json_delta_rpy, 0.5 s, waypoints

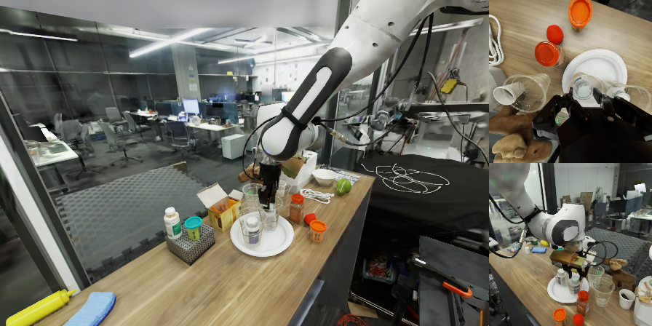R 621 -50 98, 1 0 -100, -25 97 0, 47. Camera 286 427 488, 64 -68 -37, -74 -67 -4

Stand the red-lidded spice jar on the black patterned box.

{"arm": {"position": {"x": -28.7, "y": -37.9, "z": 65.5}, "rotation": {"roll": 1.7, "pitch": -4.8, "yaw": 0.1}, "grip": 0.83}}
